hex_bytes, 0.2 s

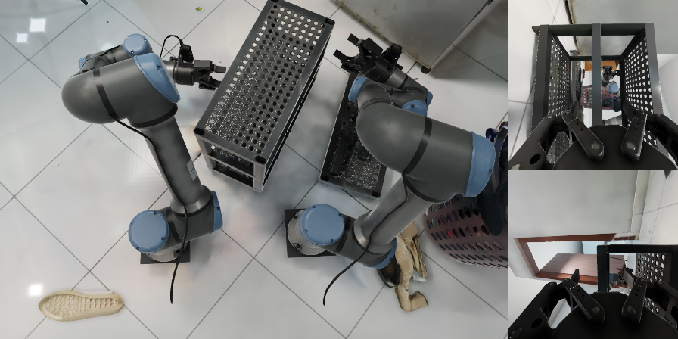R 275 928 664, -84 -24 49, -22 97 11, 87. L -76 1077 635, 100 0 -9, 0 -100 0, 88. Camera 1273, 1 96 28, 100 -1 0

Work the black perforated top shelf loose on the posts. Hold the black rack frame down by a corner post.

7F48048458118008064BF8068028328008008004D1
